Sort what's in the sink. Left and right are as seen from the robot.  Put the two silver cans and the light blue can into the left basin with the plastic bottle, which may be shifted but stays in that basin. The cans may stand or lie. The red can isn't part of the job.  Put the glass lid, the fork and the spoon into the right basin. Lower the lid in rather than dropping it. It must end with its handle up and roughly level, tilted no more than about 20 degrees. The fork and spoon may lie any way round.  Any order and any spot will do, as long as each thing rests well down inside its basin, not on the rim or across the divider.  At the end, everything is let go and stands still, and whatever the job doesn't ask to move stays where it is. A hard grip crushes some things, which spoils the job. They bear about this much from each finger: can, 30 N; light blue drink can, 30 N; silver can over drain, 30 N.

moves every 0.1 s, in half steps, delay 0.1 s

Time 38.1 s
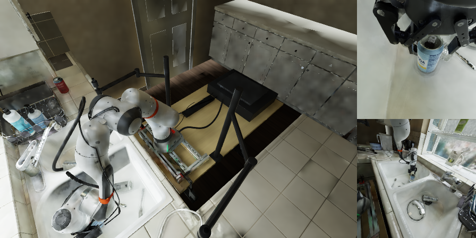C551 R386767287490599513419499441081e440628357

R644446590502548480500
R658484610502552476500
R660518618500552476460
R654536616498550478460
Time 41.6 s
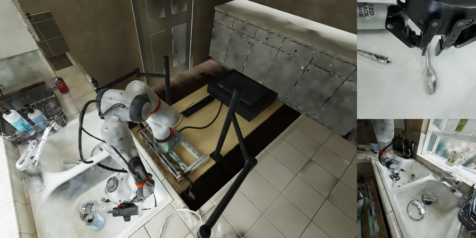C551 R442789318519598507402519499027e446623360

R498534486
R496528488
R496522488
R496520488
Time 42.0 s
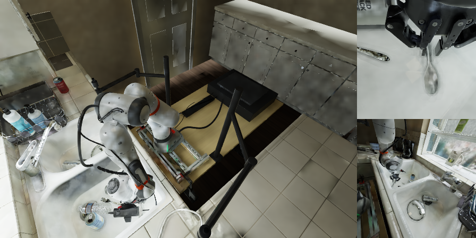C551 R443791318519598507402519499027e445625358

R496518488
R496518490
R496516492
R498514494
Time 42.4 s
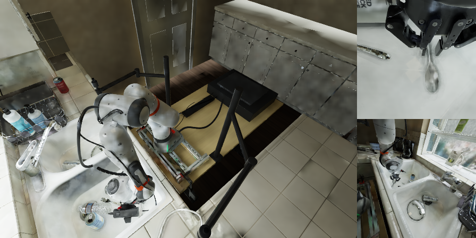C551 R442793317519598506402519498027e445626357

R498508496
hold
hold
hold
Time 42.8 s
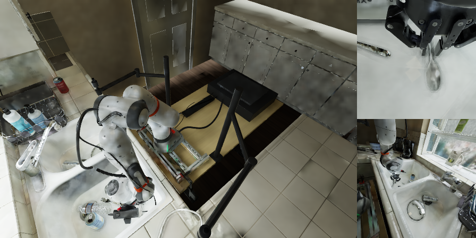C551 R442794316519598506402520498027e444627356

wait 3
R500502502
R500504502
R500506502
R500508502500500500473
R500510502500500500473
R502510502500500500475
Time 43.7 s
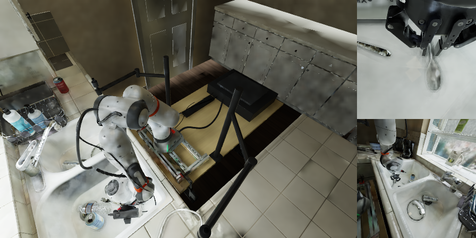C551 R441794316519598506402519498011e444627356

R506508504502500500485
R508506502502500500494
R508506502502500500495
R506486506502500500495
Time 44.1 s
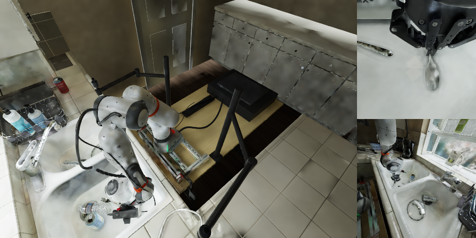C551 R441794316519598506402519498006e445625357

R504464508
R500424512
R496386518
R494362522
R496352526
R500382528
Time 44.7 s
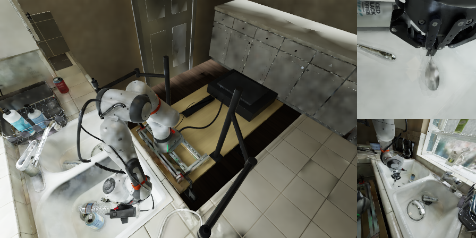C551 R439783315520598505402520498006e448620363

R504418530
R508450530
R508470530
R506478526
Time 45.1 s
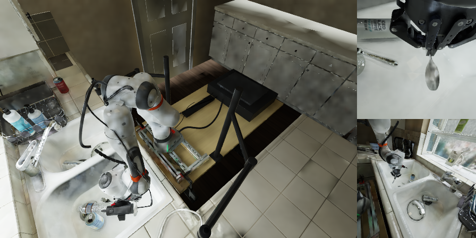C551 R439775317519598505402520497006e452614371

R504478518
R500480508
R500486502
R500492500
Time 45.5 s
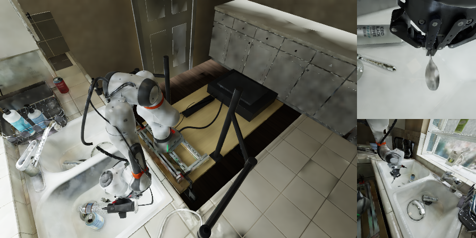C551 R440773319519598507402519498006e453612373

hold
R500504498
R498506498
R498506498
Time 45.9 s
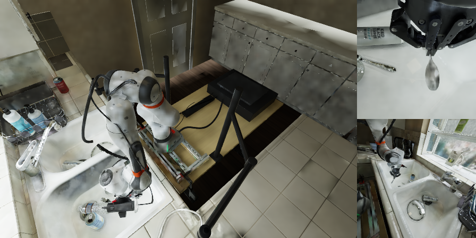C551 R440772320519598506402519498006e454612374

R498506498
R498506498
R498506496
R498506496
R498506496
R498504496
R498502494
R498502494
R498500496
